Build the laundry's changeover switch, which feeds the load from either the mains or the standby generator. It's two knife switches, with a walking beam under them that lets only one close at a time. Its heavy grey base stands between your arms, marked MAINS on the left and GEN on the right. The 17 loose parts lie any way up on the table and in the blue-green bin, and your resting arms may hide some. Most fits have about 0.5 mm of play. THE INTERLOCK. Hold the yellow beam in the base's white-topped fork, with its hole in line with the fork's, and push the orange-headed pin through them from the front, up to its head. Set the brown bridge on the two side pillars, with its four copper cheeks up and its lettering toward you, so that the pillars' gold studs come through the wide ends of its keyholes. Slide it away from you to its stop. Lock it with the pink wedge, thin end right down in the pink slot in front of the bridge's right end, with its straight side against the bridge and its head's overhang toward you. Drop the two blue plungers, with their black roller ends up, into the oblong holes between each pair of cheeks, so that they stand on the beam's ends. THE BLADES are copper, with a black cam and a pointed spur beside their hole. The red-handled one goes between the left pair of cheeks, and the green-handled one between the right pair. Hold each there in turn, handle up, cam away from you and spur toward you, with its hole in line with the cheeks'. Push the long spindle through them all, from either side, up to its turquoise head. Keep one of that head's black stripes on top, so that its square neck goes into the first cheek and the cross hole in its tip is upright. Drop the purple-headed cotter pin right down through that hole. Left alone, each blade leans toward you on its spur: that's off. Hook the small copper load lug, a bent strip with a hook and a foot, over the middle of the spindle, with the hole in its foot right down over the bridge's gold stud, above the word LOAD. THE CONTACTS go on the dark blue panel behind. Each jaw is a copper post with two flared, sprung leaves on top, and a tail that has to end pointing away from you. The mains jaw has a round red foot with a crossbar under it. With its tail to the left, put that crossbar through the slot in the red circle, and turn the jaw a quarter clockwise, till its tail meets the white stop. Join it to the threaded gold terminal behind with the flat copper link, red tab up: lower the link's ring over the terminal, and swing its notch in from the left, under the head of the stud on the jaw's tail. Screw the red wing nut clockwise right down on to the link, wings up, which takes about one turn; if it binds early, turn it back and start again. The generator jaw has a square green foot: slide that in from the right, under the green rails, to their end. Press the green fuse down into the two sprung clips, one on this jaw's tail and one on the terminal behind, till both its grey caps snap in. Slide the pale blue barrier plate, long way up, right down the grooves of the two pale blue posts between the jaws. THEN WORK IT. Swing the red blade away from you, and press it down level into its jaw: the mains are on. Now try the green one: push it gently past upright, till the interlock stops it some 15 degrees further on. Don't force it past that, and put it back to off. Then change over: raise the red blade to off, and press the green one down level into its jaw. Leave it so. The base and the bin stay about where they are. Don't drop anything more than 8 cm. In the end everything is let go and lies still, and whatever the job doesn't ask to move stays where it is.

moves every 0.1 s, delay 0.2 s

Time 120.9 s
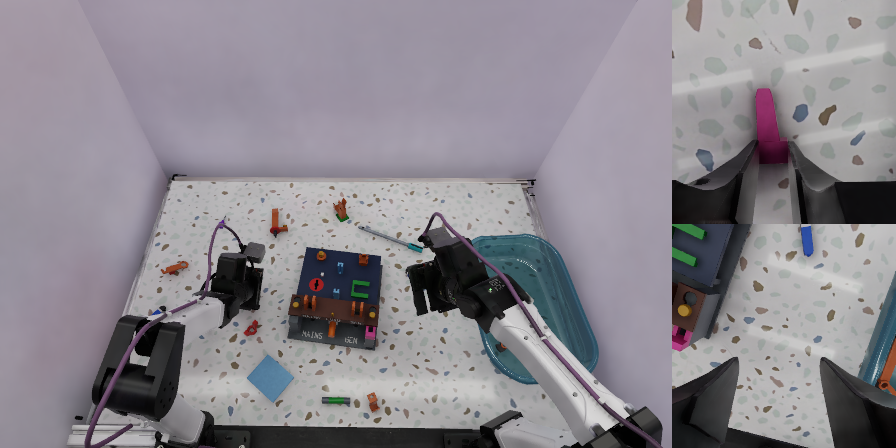C556 R551706346484582555596500529066 L446747365512578562598500481023

hold
hold
hold
hold
L499497498
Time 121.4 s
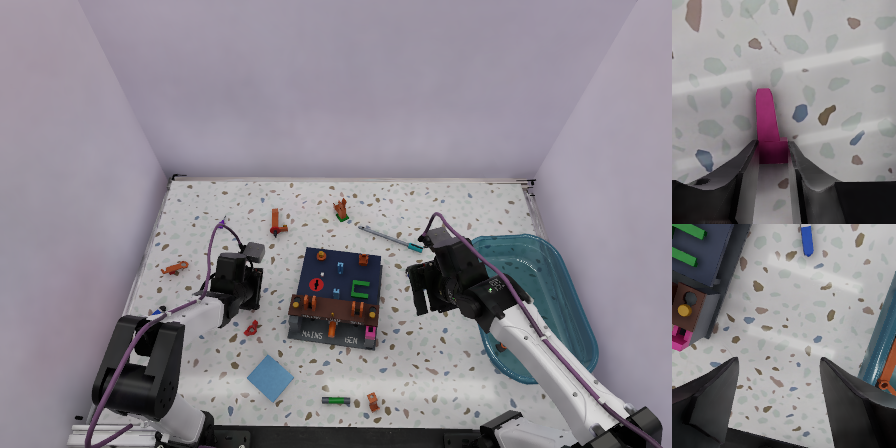C556 R551706346484582555596500529066 L446747365513578562598499481023

L499495498
L499488497
L499481497
L504472496499503501490
L510463498500507501490
L523454502501514501490
L533451500501521502490
L542452494500527503490
